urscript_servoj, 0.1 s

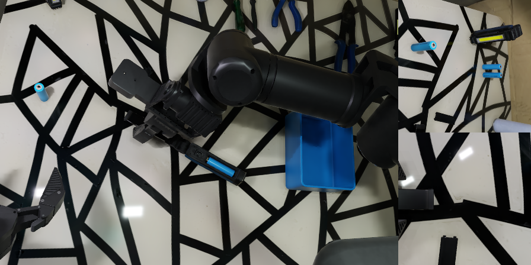R joints -66 -6 84 -80 -105 65 -42, 370 128 34, 12 21 -97, 86 -51 0, 43. L joints 61 10 48 -155 29 38 -32, 271 341 171, 78 -21 -58, -28 -96 -2, 108. Camera 150 204 853, 23 -22 -95, -5 -97 22
servoj([-1.1600, -0.0976, 1.4630, -1.3973, -1.8315, 1.1425, -0.7343]) # right
rq_move(153) # right
servoj([1.0635, 0.1786, 0.8461, -2.7087, 0.4981, 0.6654, -0.5544]) # left
rq_move(0) # left

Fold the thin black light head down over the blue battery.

servoj([-1.1565, -0.0842, 1.4710, -1.3734, -1.8135, 1.1368, -0.7158]) # right
rq_move(156) # right
